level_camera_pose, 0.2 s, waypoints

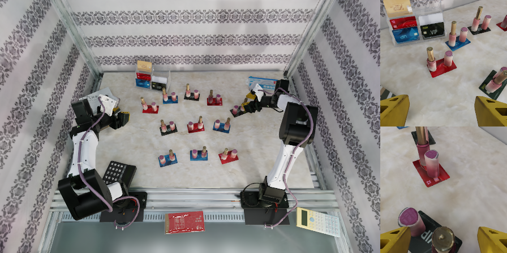R 273 878 650, -74 51 44, 51 -1 86, 58. L -311 757 512, 43 51 74, 87 0 -50, 57. Camera 957, -1 87 50, 100 2 0
R568719413426551544551499586058 L422689378543551574587500450057

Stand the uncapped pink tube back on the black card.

R569716412426550544551499586058 L422689378543551574586500450057
